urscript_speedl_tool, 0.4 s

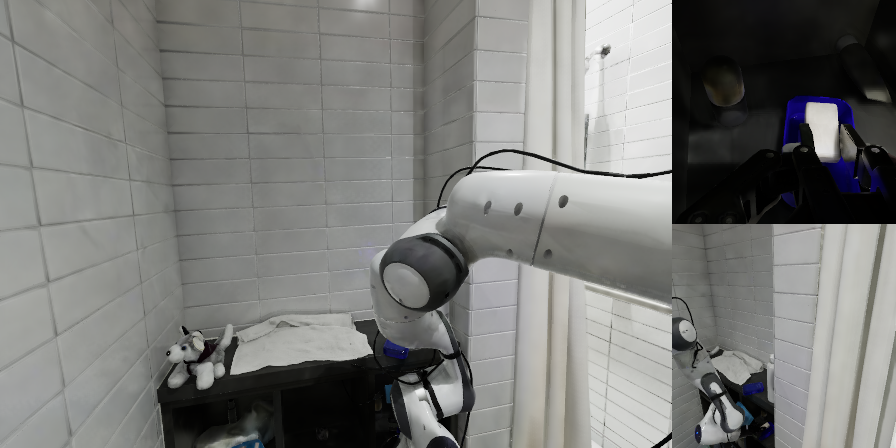R 191 663 747, 2 50 87, 100 0 -3, 26. Camera 721, 0 10 100, 100 3 0

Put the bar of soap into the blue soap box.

speedl(in_tool([0.001, 0.000, -0.001, 0.00, 0.00, 0.00]), a=5)
rq_move(138)
